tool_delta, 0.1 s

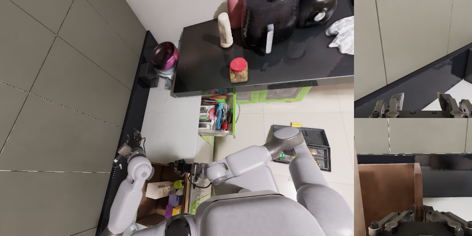R -412 823 58, -97 18 15, 16 0 99, 11. L -565 660 230, -58 42 70, 77 0 64, 51. Camera 848, -37 86 36, 92 39 0

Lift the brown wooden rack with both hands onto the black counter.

R503517499497500501489 L500500500500500500499
